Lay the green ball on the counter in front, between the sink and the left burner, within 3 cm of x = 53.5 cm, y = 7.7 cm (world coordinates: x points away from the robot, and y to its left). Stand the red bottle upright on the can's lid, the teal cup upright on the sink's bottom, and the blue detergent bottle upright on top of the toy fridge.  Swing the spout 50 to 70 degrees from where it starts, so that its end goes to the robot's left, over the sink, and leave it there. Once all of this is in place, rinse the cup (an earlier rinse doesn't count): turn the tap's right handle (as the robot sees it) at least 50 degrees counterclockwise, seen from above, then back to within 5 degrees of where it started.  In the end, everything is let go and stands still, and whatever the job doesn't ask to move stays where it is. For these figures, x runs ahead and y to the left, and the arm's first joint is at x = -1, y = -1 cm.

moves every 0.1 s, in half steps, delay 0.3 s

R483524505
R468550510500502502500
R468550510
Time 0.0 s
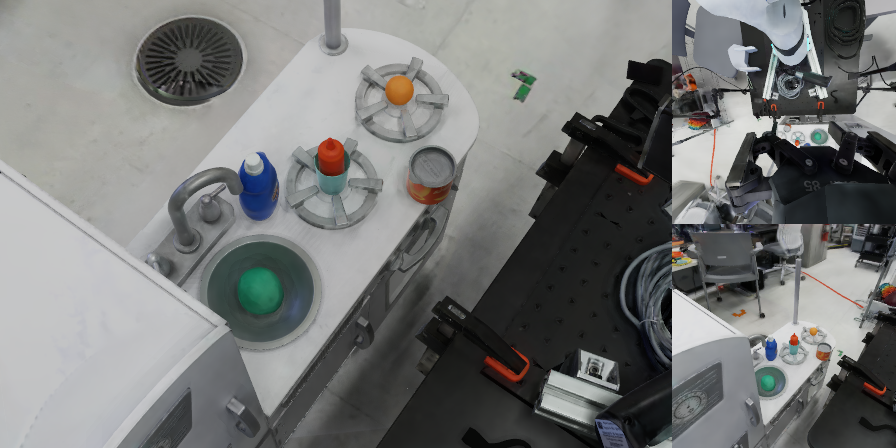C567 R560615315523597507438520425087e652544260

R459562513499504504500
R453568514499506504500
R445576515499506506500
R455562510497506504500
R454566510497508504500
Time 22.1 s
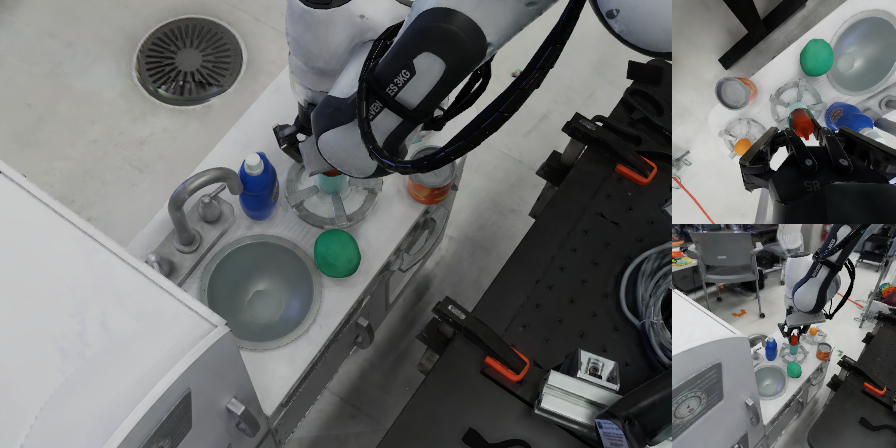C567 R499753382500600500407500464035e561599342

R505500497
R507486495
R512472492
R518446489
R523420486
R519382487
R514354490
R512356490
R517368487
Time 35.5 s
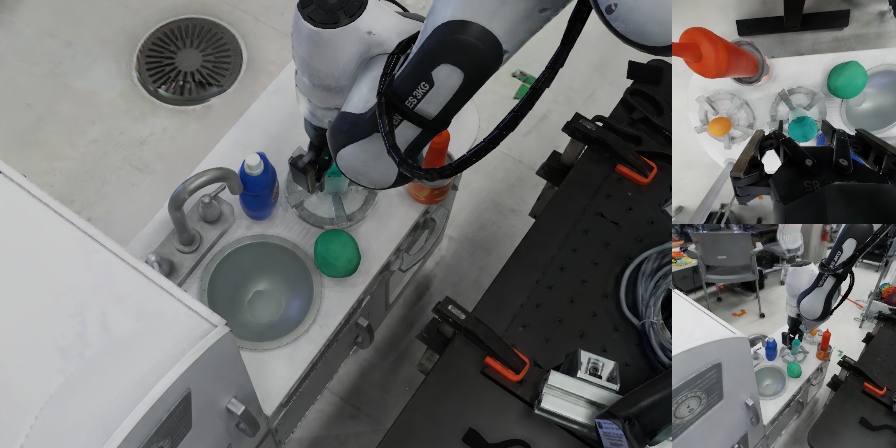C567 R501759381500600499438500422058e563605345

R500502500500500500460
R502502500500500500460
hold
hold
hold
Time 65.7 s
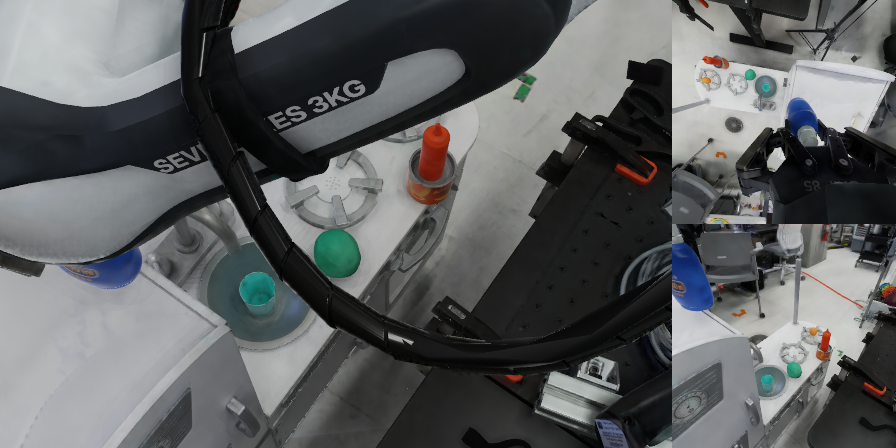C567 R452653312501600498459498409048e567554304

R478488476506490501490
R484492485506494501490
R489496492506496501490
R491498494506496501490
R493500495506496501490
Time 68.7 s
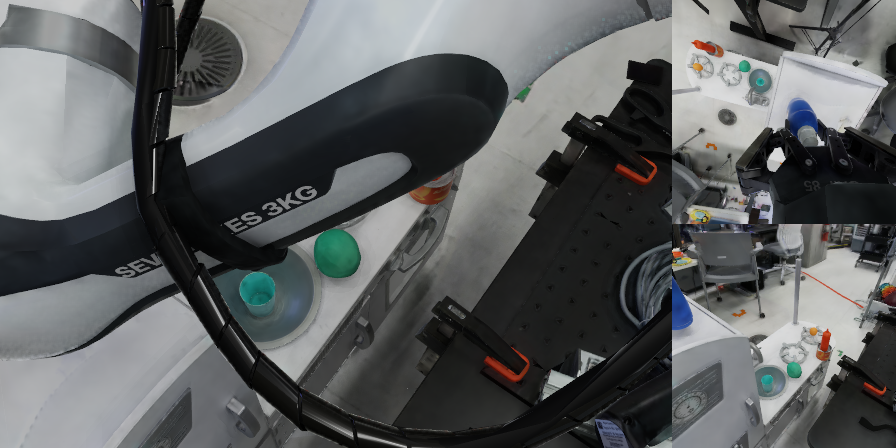C567 R445657303500600500468500405048e561559302

R498524500
R498530500
R496532497
R494532497
R492526499
R490520498
R490514498
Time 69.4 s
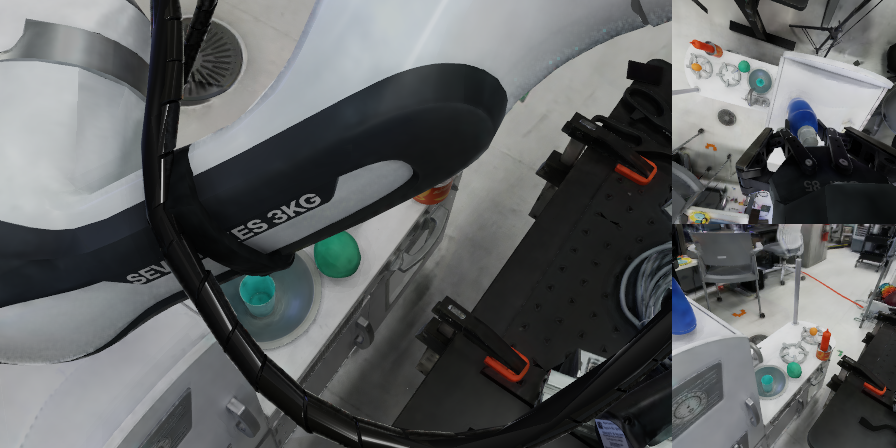C567 R446661303500600500468500405048e561559302

R488512498
R488512498
R488510498
R490508500500500500524
R490506500498500500524
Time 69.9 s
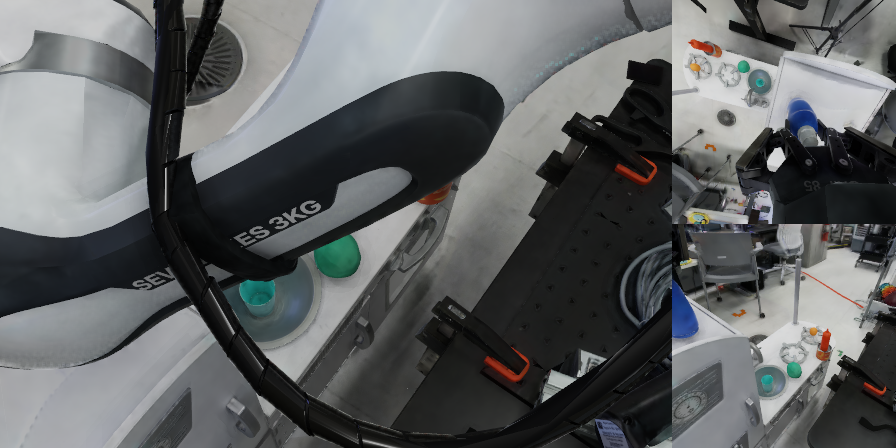C567 R446662303500600500468500405048e561559302

R492506501498500500524
R494504501498500500517
R496498499500500500508
R498494500
R502492500
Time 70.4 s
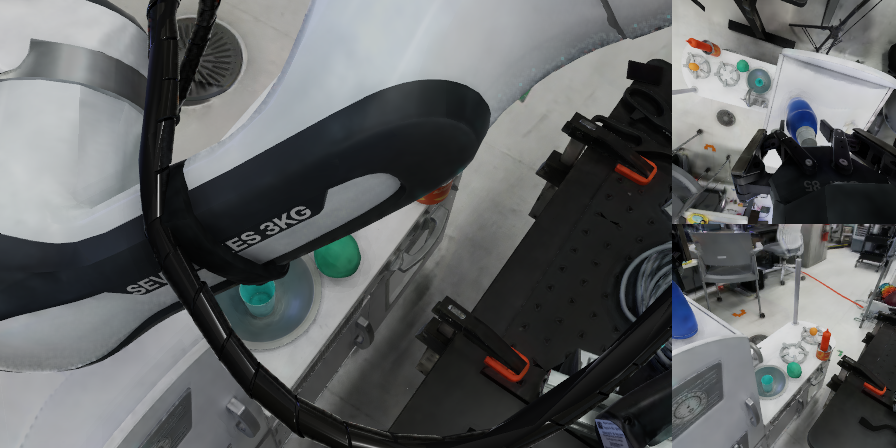C567 R445664303500600500468500405073e560561302

R504494499
R506496501
R506496499
R506496501
R506496499
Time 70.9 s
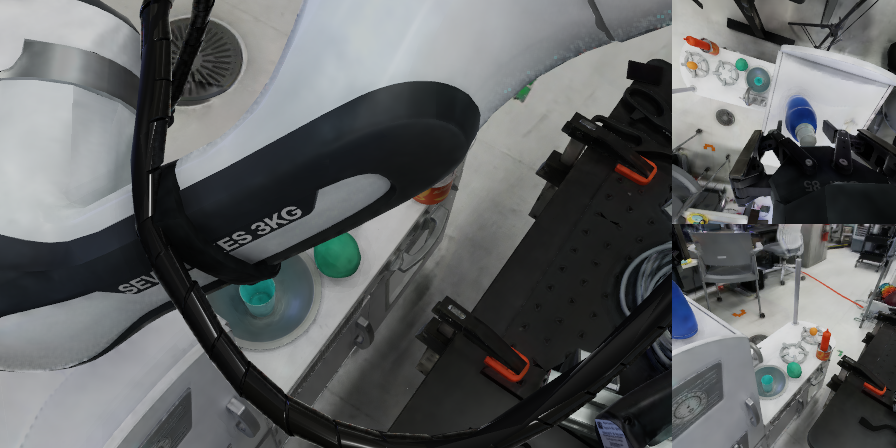C567 R444663303499600500468500405072e560561302

R506476501
R506456499
R506424499
R506400499
R507390495
R507388493
R519426520496490499500
R528462546494480497500
R539494568492474497500
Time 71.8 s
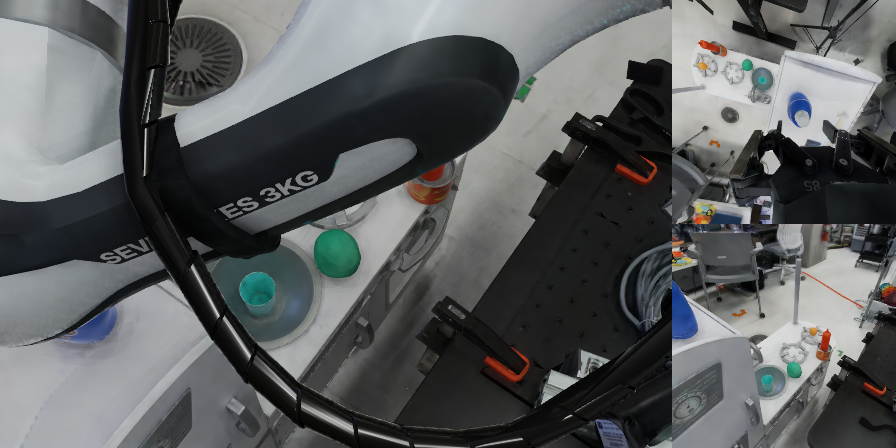C567 R444647304499600503467502406072e563558302

R544510583492472497500
R550514586492470499500
R552510582492468499500
R543506556491474503500
R539510554491474503500
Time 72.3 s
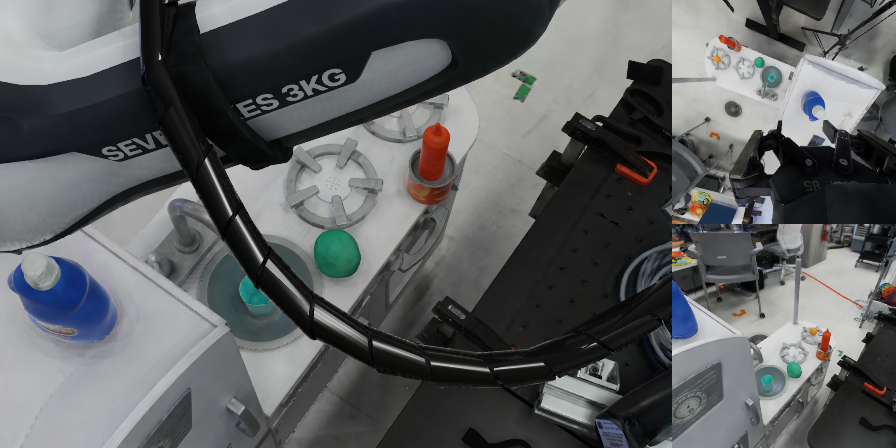C567 R448643317501600504479504402072e566555304

R539516554491470505500
R541522564491468505500
R536520551493474505500
R534530551493474505472
R530542548493470507472
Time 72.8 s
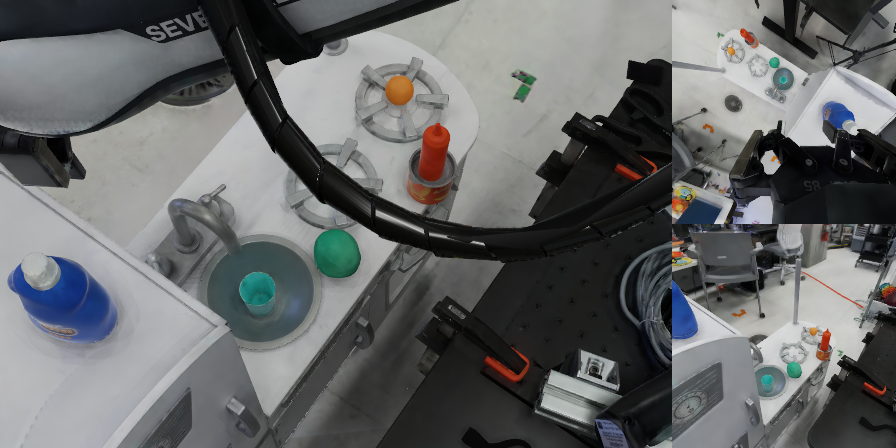C567 R455645332502600503496503400072e569554309

R531552552492466509475
R527546543495472507485
R521556540494474509495
R516566535494474511500
R512580537494472511500
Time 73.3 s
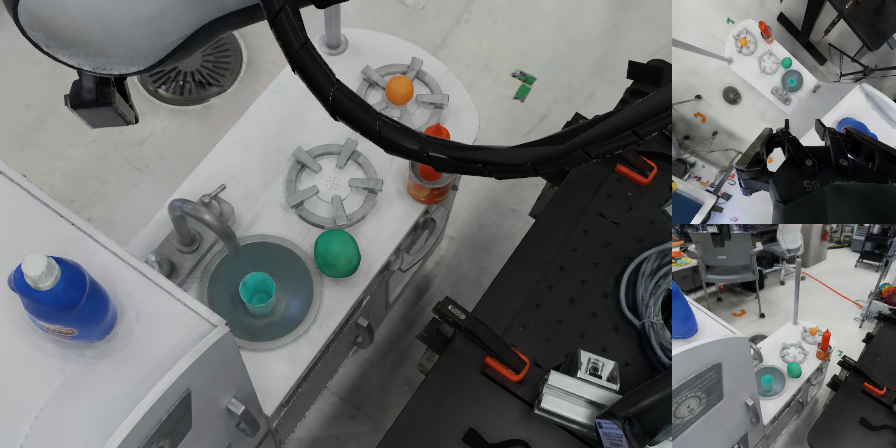C567 R460651343501600503511503401047e571554313

R509570528494478511500
R505578527494478511500
R502582525496476511500
R501590527496474511500
R500578522498478510500
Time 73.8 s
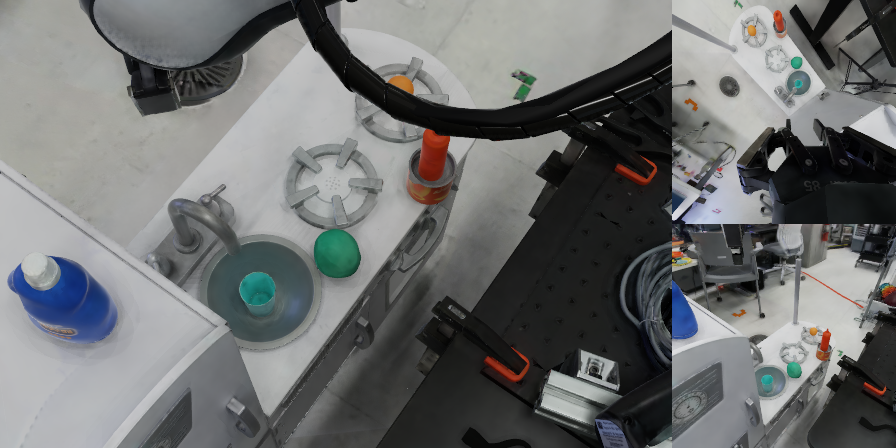C567 R463663351497600501526502403044e572555317

R501580527498478510500
R501584529498476512500
R500590533498474512500
R501576527498478510500
R499580528498478510500
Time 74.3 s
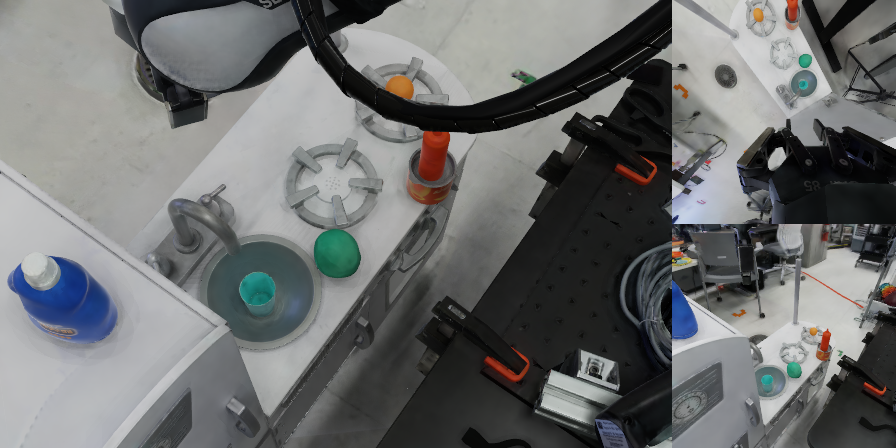C567 R464678356494600500538503408044e570560322

R497582528498476512500
R497588530498474514500
R495576526498480512500
R495578528498480512500
R491580529498478512500
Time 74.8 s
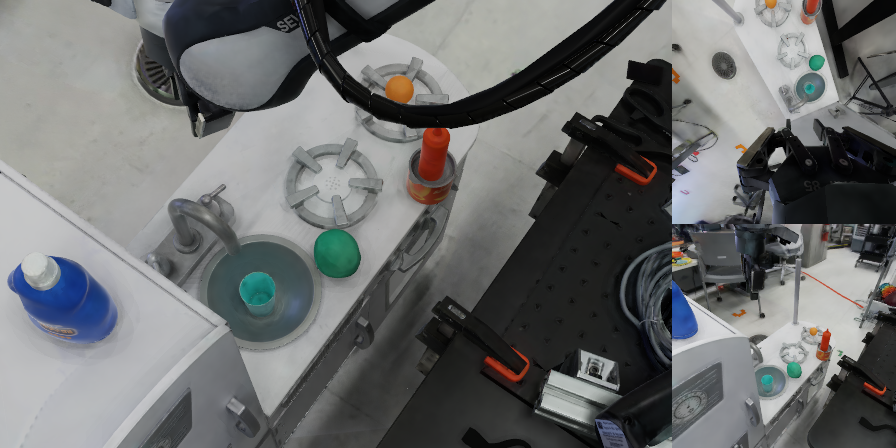C567 R465691361491600499549504413044e568566328

R488586532498474514500
R487574530498480514500
R483580527498482514500
R479584525498482512500
R478592522498480512500
